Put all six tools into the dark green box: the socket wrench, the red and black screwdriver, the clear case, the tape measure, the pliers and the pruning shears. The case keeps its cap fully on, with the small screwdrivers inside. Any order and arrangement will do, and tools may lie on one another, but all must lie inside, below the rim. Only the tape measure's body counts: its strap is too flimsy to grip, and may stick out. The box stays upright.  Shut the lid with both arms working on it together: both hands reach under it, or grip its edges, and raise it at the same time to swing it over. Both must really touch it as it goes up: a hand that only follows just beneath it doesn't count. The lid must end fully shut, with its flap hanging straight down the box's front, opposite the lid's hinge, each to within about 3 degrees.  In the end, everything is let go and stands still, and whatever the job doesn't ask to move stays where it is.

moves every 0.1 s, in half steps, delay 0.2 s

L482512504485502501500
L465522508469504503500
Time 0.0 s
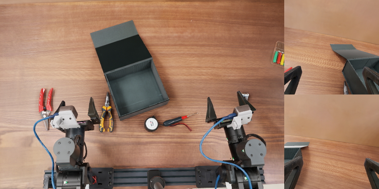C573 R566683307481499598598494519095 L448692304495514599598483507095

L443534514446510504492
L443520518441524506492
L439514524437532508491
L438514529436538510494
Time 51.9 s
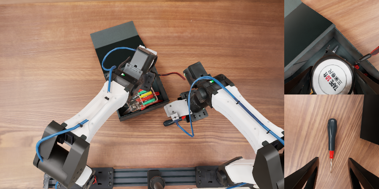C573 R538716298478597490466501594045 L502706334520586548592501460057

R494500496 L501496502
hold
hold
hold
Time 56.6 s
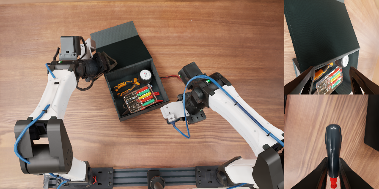C573 R534709295478597486467506594018 L470706341557572539568432527053

R356500579 L449498535472466427500
R364500578502506499490 L455530533483478447500
R371494574504508501490 L455558529490490465500
R401488557504508501490 L473558520497498480500
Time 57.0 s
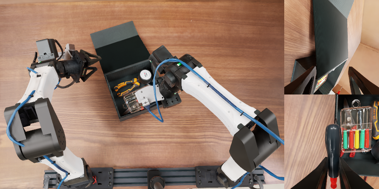C573 R512707308477597488463503593018 L459710345570557543534420550051

R424488544504506501490 L485544518503502490500
R458484526504504501490 L495508517509504495500
R476484517506504500490 L500492511509504495500
R490482508 L500486513509502495500
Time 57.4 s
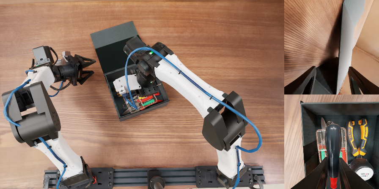C573 R496708317477597488465504594018 L454722347574553542524421556051

R490482508 L500486511507502495500
R491484505 L501488508504502494500
R489484506 L500488506502502495500
R492488503 L500490506
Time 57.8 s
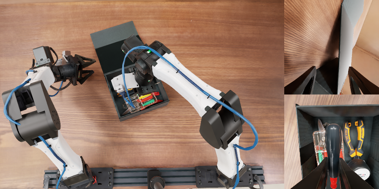C573 R495708318477597489466503594018 L454722348574552543524420554051

R495494504 L498490507
L500494506
L499496503
hold
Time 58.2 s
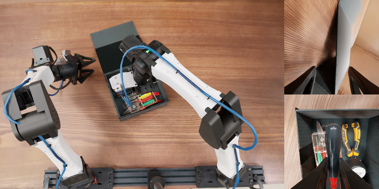C573 R494706318477597491466501594018 L454721348575550543523419553051

hold
hold
hold
R497512491
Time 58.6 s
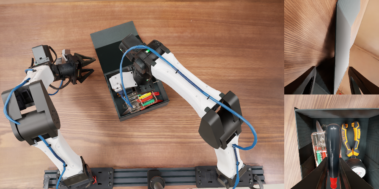C573 R494706318477597491466501594018 L454720348575549543523418553051

R494524483
R499546473
R506560468
R510554473
R512542479
R508528487
